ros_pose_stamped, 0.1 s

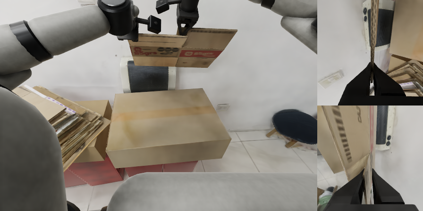R 639 -36 394, 35 5 -93, 94 -3 35, 17. L 609 168 383, 72 9 -69, -69 1 -72, 4. Base. Camera 64 60 547, 71 -1 -70, 0 -100 1
right_pose: {position: {x: 0.6393, y: -0.0363, z: 0.3937}, orientation: {x: 0.702, y: 0.689, z: 0.147, w: 0.106}}
right_gripper: {position: 0.0169}
left_pose: {position: {x: 0.6091, y: 0.1676, z: 0.3828}, orientation: {x: -0.659, y: 0.642, z: -0.245, w: 0.307}}
left_gripper: {position: 0.0041}
base: {forward: 0.0000, left: 0.0000, turn_left: 0.000}

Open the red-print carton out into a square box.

right_pose: {position: {x: 0.6394, y: -0.0300, z: 0.3979}, orientation: {x: 0.701, y: 0.689, z: 0.150, w: 0.108}}
right_gripper: {position: 0.0160}
left_pose: {position: {x: 0.6092, y: 0.1677, z: 0.3826}, orientation: {x: -0.659, y: 0.642, z: -0.245, w: 0.306}}
left_gripper: {position: 0.0000}
